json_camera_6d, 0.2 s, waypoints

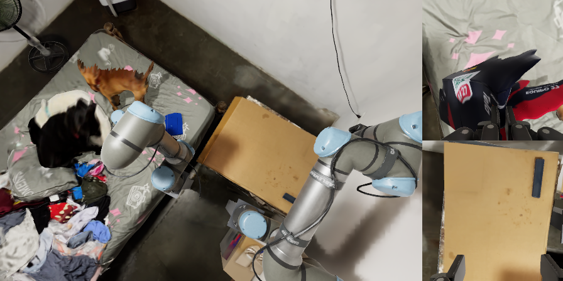R 466 33 764, 0 23 97, -44 87 -20, 80. L -448 -52 1335, 1 21 98, -72 -67 15, 9. Camera 1635, 0 -22 -98
{"right": {"position": [0.466, 0.033, 0.764], "rotation": [0.896, 0.433, -0.102, -0.445, 0.873, -0.202], "gripper": 0.080}, "left": {"position": [-0.448, -0.052, 1.335], "rotation": [-0.689, 0.709, -0.151, -0.725, -0.672, 0.152], "gripper": 0.009}}

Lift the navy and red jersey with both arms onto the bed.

{"right": {"position": [0.466, 0.033, 0.764], "rotation": [0.895, 0.434, -0.103, -0.446, 0.872, -0.202], "gripper": 0.079}, "left": {"position": [-0.448, -0.052, 1.335], "rotation": [-0.689, 0.709, -0.151, -0.725, -0.672, 0.152], "gripper": 0.000}}
